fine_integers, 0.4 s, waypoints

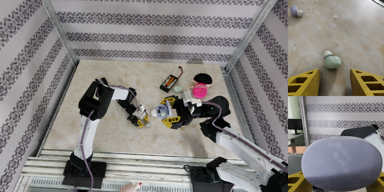R 152 -43 344, -17 98 11, 99 17 1, 58. L 260 31 15, -46 -70 -55, -84 55 1, 34. Camera -122 17 837, 57 2 -82, 5 -100 1
15189,-4256,34394,-10061,-12085,-11356,5754,26017,3071,1474,10528,-19341,5586,3402

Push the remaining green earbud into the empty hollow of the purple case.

15193,-4252,34369,-10065,-12082,-11353,5095,25648,1840,1138,10439,-19444,5426,3390
